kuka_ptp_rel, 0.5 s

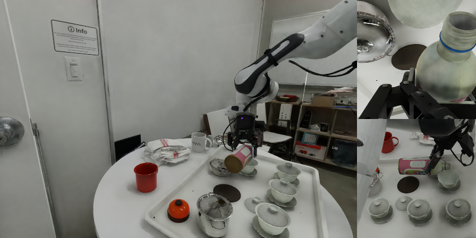R joints -20 54 8 -82 23 111 -113, 619 -36 122, -24 55 -80, -96 -3 27, 67. Camera 425 611 435, 61 -75 -26, -77 -64 2

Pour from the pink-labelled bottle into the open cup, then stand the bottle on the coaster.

PTP_REL {A1 -0.75, A2 0.53, A3 0.60, A4 0.76, A5 0.24, A6 -1.03, A7 -0.39}
GRIP(27.0)
